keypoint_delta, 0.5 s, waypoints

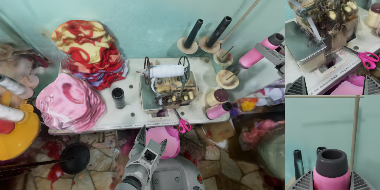R 529 376 391, -28 25 93, 96 -1 29, 62. L 102 601 64, 38 68 62, 85 0 -53, 98. Camera 771, 8 92 38, 100 -8 0

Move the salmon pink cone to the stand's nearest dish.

R499566486539502510462503487 L685562490456503564414504478
